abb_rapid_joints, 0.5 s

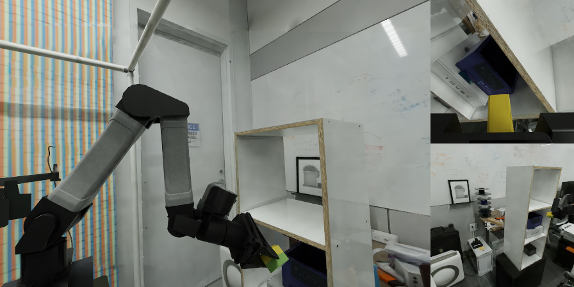R joints -21 126 38 60 -12 -63, 422 -168 -39, 88 -12 -45, 31 -59 74, 29. Camera 67 -453 236, 58 81 4, 81 -58 -4
MoveAbsJ [-21.5,126.1,38.1,60.3,-12.4,-63.2], vmax, fine, tool0;
g_MoveTo 29.0;

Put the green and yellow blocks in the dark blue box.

MoveAbsJ [-20.1,146.1,49.6,78.4,-12.9,-84.4], vmax, fine, tool0;
g_MoveTo 18.3;
